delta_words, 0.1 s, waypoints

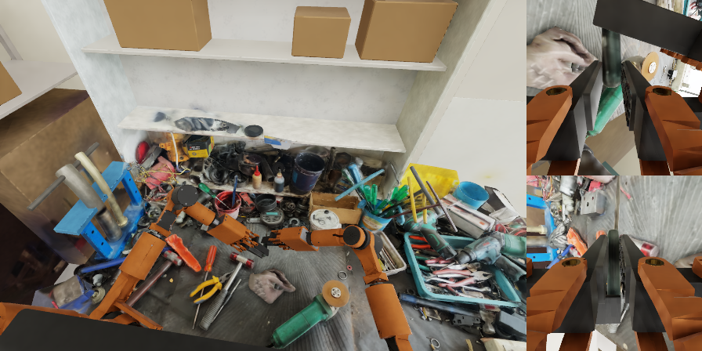R 13 741 454, -62 68 38, 71 70 -9, 8. L -4 737 412, 70 70 -10, 70 -71 -10, 16. Base. Head 8 44. Camera 927, 0 69 72, 100 0 0

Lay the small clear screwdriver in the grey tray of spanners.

R left 1 down 1 away 1 tipaway 0 close 8 L right 0 tipleft 1 close 16 B500500500 E499498
